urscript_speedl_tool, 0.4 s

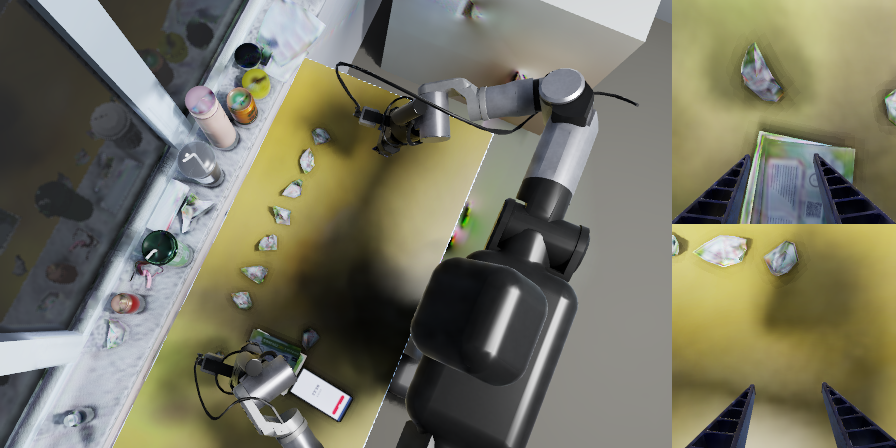R 111 1318 471, -42 90 12, 27 0 96, 57. L -244 1351 -111, -39 91 12, 27 -1 96, 55. Camera 1429, 0 98 18, 100 0 0

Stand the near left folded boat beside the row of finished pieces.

speedl(in_tool([0.000, 0.000, 0.000, 0.00, 0.00, 0.00]), a=5) # right
rq_move(113) # right
speedl(in_tool([-0.083, 0.060, -0.045, 0.17, -0.05, -0.40]), a=5) # left
rq_move(112) # left
